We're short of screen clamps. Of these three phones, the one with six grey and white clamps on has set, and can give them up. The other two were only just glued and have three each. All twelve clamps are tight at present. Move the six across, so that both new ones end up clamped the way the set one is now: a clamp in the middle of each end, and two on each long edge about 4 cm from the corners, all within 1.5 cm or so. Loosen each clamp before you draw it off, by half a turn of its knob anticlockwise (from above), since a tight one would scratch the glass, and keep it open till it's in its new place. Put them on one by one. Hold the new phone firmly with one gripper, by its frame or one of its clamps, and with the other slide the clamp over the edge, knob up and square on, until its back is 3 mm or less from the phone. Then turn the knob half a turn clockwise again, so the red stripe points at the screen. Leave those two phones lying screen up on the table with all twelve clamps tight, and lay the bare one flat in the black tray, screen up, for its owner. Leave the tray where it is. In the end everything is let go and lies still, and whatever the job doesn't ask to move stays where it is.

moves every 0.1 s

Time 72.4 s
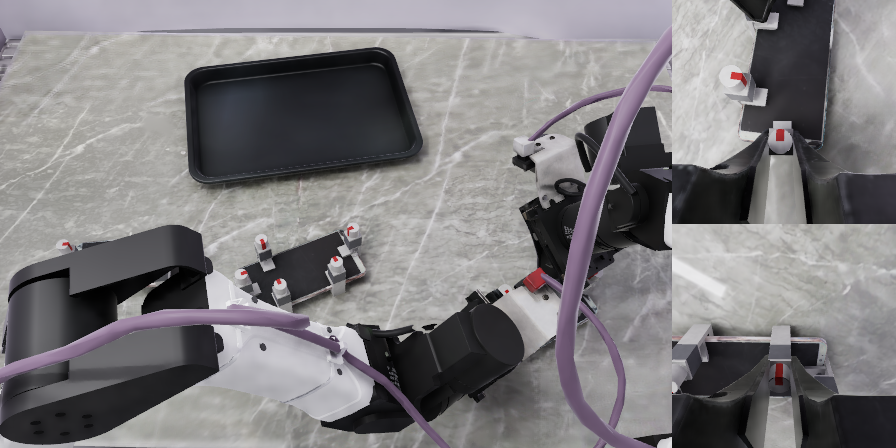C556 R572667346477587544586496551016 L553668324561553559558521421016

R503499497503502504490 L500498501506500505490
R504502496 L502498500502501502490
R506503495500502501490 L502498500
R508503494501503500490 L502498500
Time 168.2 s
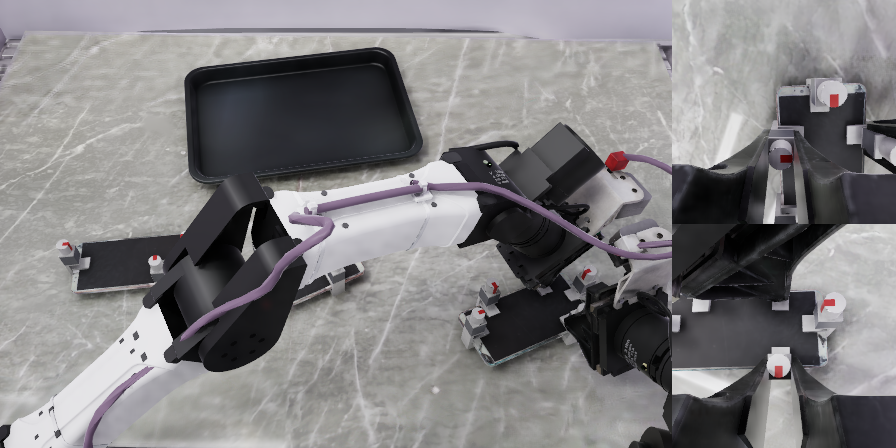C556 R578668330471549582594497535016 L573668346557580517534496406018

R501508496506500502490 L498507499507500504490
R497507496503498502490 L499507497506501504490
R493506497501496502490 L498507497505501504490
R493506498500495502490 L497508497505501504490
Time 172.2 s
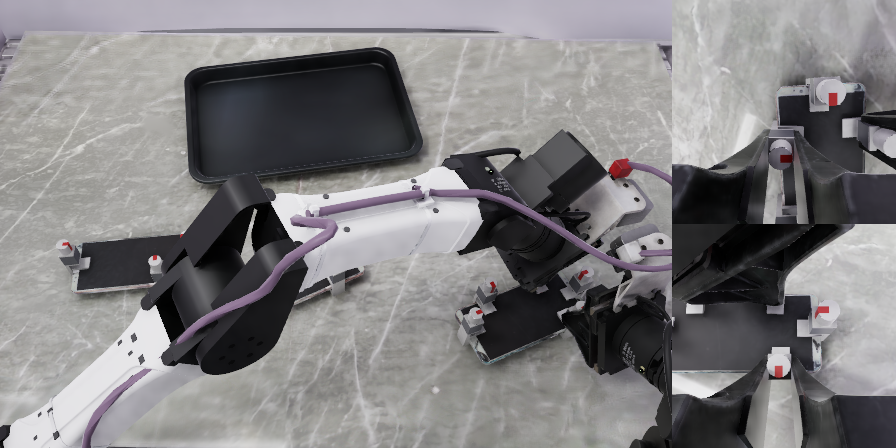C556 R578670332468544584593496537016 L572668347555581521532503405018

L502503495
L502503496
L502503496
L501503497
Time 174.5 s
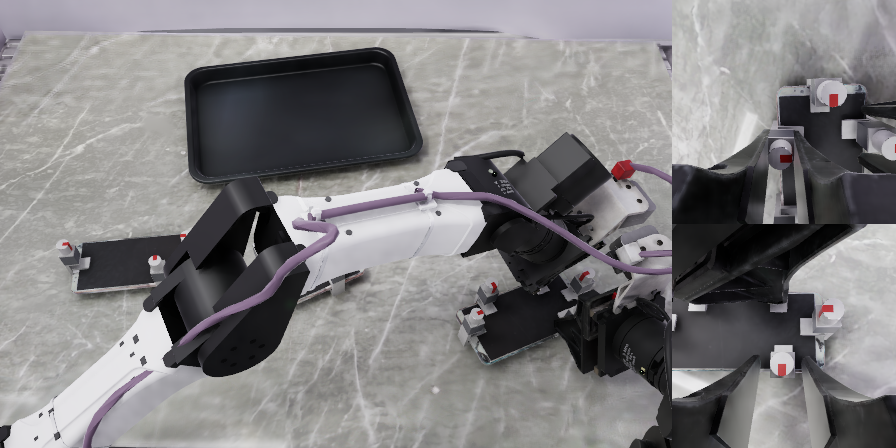C556 R577671331467545583593497538036 L573668347555581522533503406018

R501498502 L500500500500500500518
R501498502 L498493506
R501498502 L496492509
R501498502 L496492509
R501498502 L497492509
R500500500500500500500 L497493508
R499502498499499500500 L497493508
R494509487494496502500 L497493507
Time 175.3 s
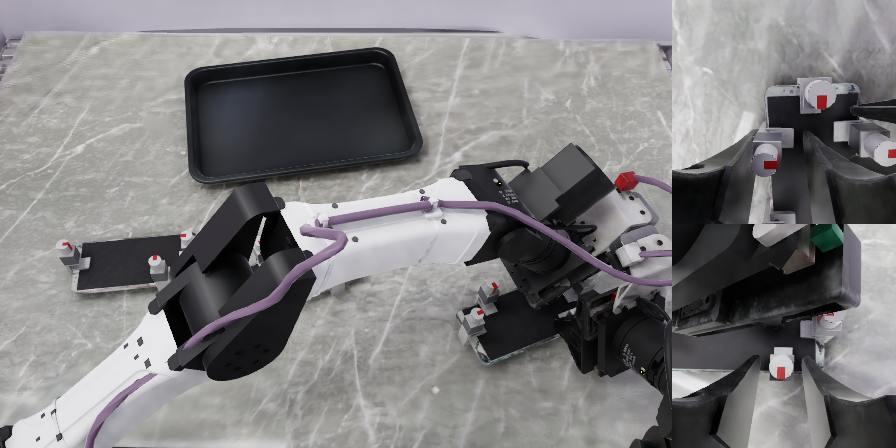C556 R577671331467545583592498538036 L573671344555581520532502405036

R488515476489493503500 L497494506
R495505472490495501500 L497493503
R504493472493498498500 L495493502501499501500
R531476476494512491500 L492483501
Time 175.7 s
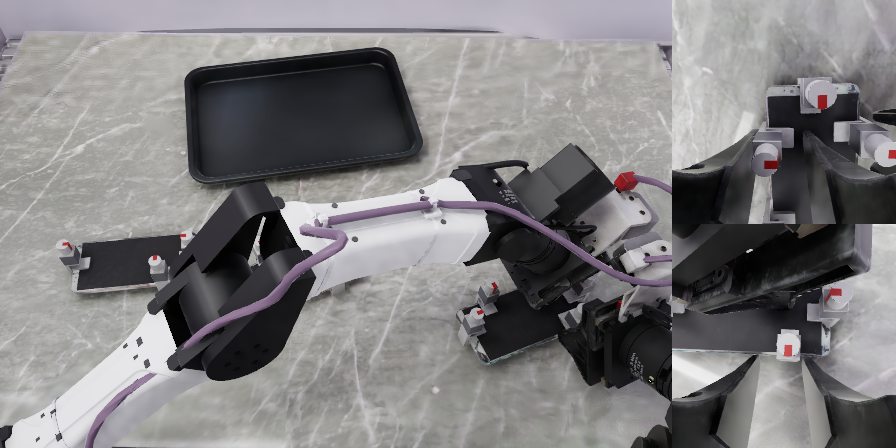C556 R579668327469549581593497538037 L573671344555581520532502405036

R553468480492524485500 L489473500501499500500
R562466481484528480500 L482458498502499498500
R564468481476529477500 L478442497503498496500
R561473484466522479500 L465432490504498494500
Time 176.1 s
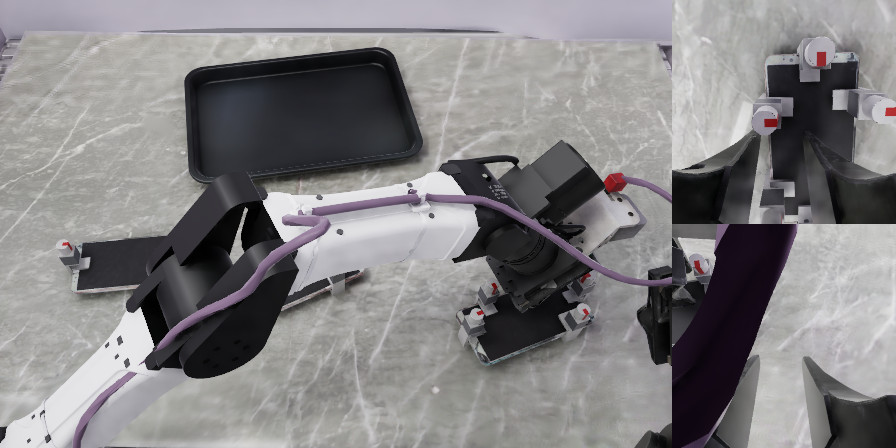C556 R596651325499558582597482514037 L567667341551584519532501405036

R561474486460517480500 L456427485505497493500
R547481492460502482500 L442434478504497494500
R529487496462488484500 L440439477504496493500
R488505496466463487500 L448449481504496492500
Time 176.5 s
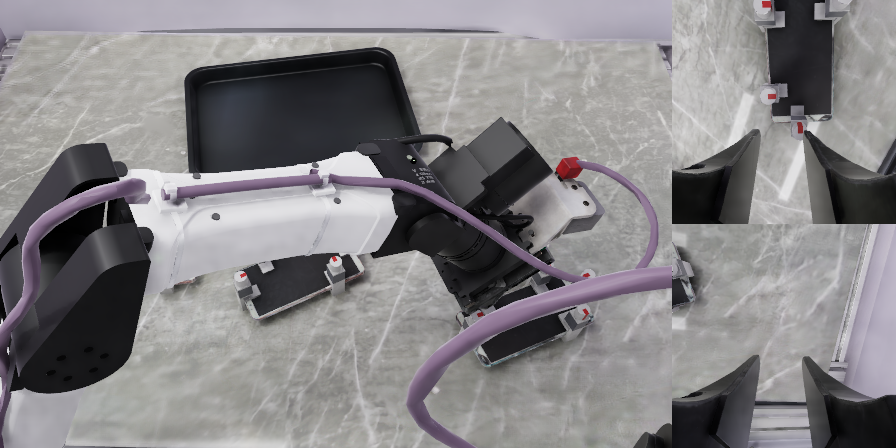C556 R608642328510581557594474521037 L547651332551584519533502406036

R457516495468446490500 L457457485504496492500
R432530494469433493500 L477468495504497493500
R423536493470429494500 L490478501504497494500
R433534492474439495500 L500486505503497495500
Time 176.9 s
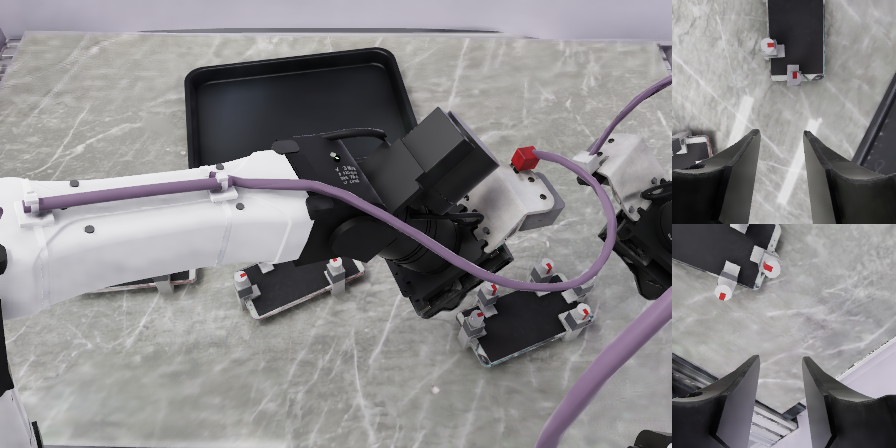C556 R589649333486594531559483579037 L537643328554582521534502406036

R445531491478449496500 L501492506502497496500
R468520490485468497500 L503491507503497496500
R484512489490481498500 L504488507503498495500
R496505489494491499500 L504488507503498495500
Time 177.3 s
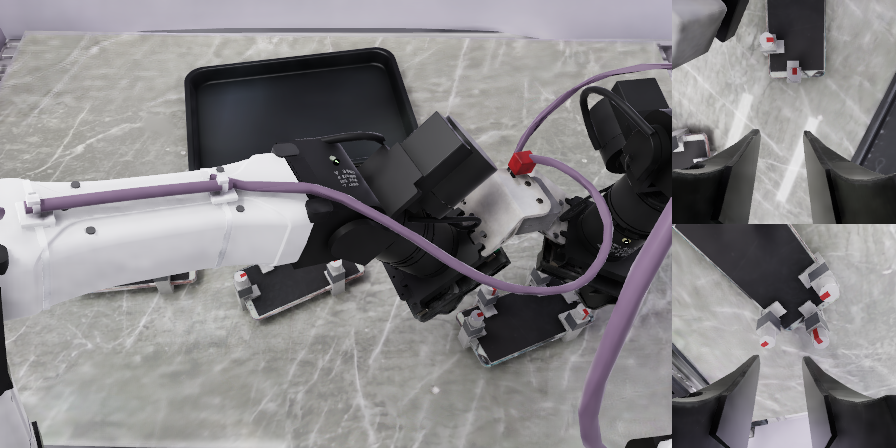C556 R578655335481597512529494596037 L536644327553582520534501406036

R499501489495495499500 L504488507503498495500
R500501489495497499500 L504488507503498496500
R500501489495497499500 L503489505503498496500
R500502488495497499500 L502493504502499498500
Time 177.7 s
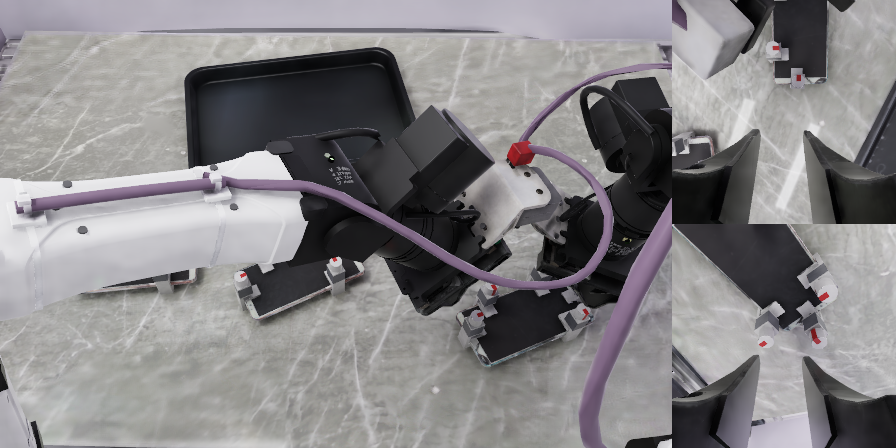C556 R578655335481597512527493596037 L537641329556580523535502406036

R500502488495498499500 L502496502
R500502489495498500500
R500502491496499500500
R500501494
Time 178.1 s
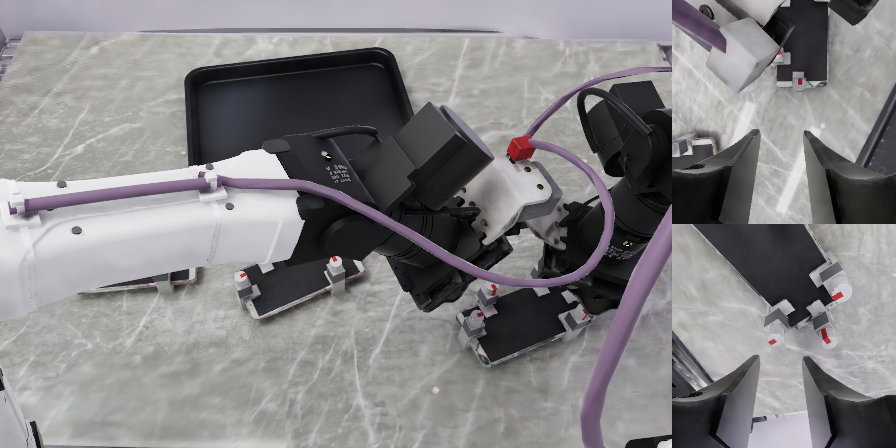C556 R578655333481598508525496597037 L537641329556579524536503407036

R500501497
hold
hold
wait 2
R499505504502500500500
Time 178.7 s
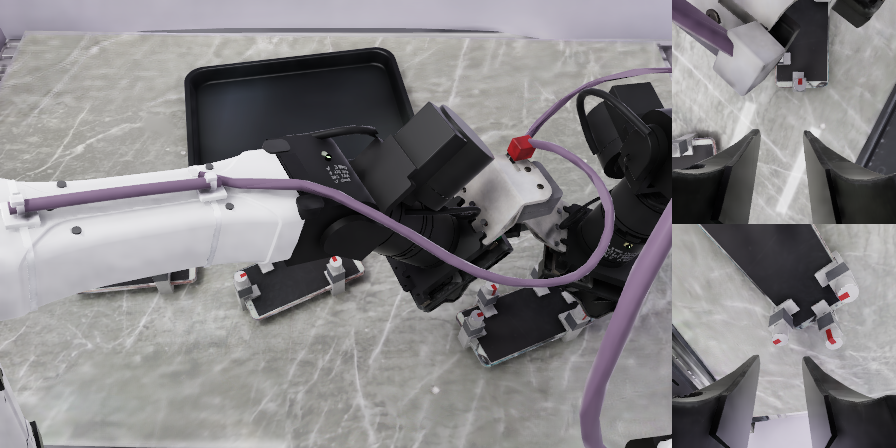C556 R578655332481598507524498597037 L537640329556579524536503407036

R499510508504500500500
R499517506503500499500
R500523501 L499503499
R500521498500500499500 L499504499
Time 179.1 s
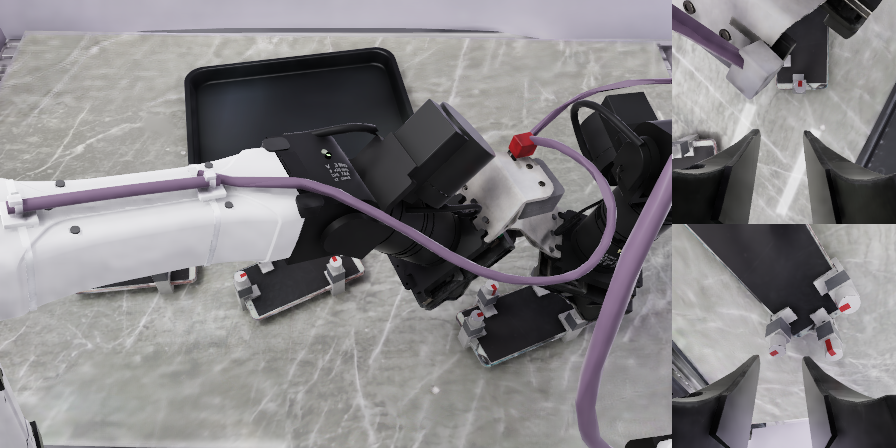C556 R577659332481598508524497597037 L538640329557579524536503407036

R501517498500500499500 L499504499
R501510501 L499503499
R501507501 L499503499
R501505501 L499503499
